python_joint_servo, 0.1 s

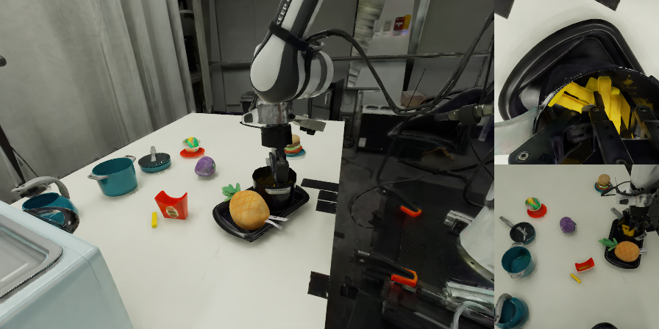R joints -12 18 10 -142 11 150 -51, 429 17 58, -16 16 -97, -61 76 22, 22. Camera 183 480 407, 53 -71 -47, -82 -57 -6
arm.servo_j([-0.204, 0.309, 0.179, -2.471, 0.200, 2.613, -0.891])
arm.gripper.move(0.022)

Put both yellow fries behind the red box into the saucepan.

arm.servo_j([-0.209, 0.327, 0.190, -2.462, 0.225, 2.641, -0.914])
arm.gripper.move(0.000)
